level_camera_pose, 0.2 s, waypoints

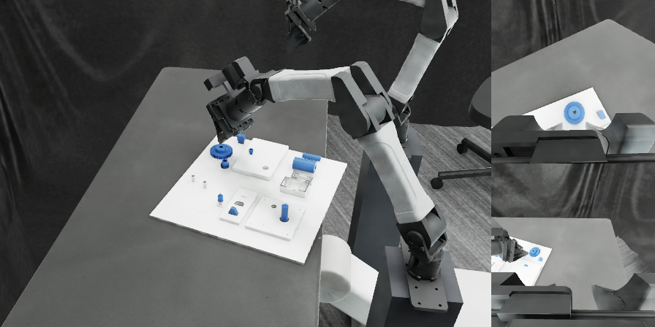R 130 600 1353, -74 67 5, 10 4 99, 74. L -47 754 1108, -50 72 48, 69 0 72, 47. Camera 829, 0 61 80, 100 0 0
R532650588426567505510504599074 L488688527450572548569500572047

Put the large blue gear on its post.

L487692529449571548568500573048
